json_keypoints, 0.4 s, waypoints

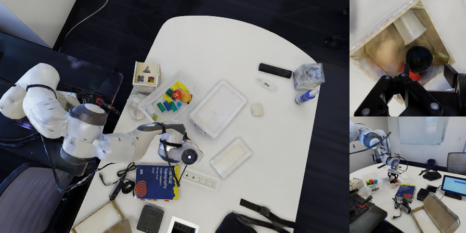R 644 49 78, -10 24 -97, -44 86 26, 60. Camera 630 -79 1423, -6 18 -98, 95 33 0
{"arm": {"points": [655.9, 20.3, 193.5, 661.9, 14.8, 67.2, 626.3, 83.6, 88.0]}}

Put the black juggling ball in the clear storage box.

{"arm": {"points": [651.8, 21.2, 198.0, 656.6, 12.2, 71.8, 619.5, 81.6, 91.5]}}
